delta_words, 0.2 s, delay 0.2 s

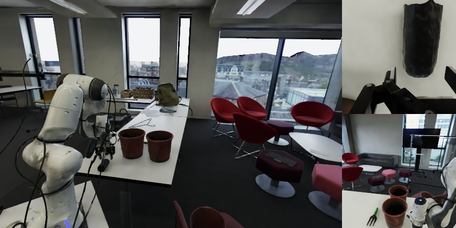R -467 684 1112, 1 100 -1, -100 1 0, 74. Camera 735, 1 28 96, 100 -3 0

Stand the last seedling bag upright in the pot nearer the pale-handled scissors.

R left 2 down 27 away 1 tipaway 1 close 1
